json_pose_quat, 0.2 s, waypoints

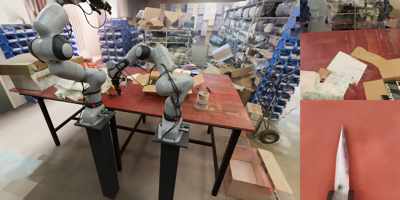R 384 298 14, 11 -12 -99, -67 -74 1, 18. L 319 300 727, 79 -5 -61, -6 -100 0, 89. Camera -865 -387 703, 84 24 -48, 27 -96 0
{"right": {"position": [0.384, 0.298, 0.014], "rotation": [0.036, 0.930, -0.357, 0.073], "gripper": 0.018}, "left": {"position": [0.319, 0.300, 0.727], "rotation": [0.014, 0.898, -0.025, 0.439], "gripper": 0.089}}

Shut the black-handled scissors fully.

{"right": {"position": [0.384, 0.298, 0.015], "rotation": [0.035, 0.932, -0.353, 0.074], "gripper": 0.005}, "left": {"rotation": [0.015, 0.898, -0.024, 0.439]}}
